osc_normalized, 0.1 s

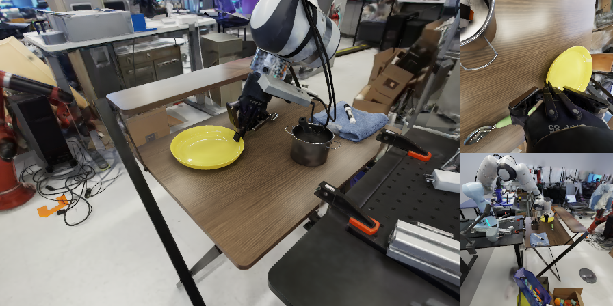R 627 91 26, 12 42 -90, 24 87 44, 4. Camera 211 464 376, 63 -51 -58, -65 -76 -3

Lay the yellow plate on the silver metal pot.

[-0.025, -0.026, 0.121, 0.000, 0.000, 0.000, 0.99]
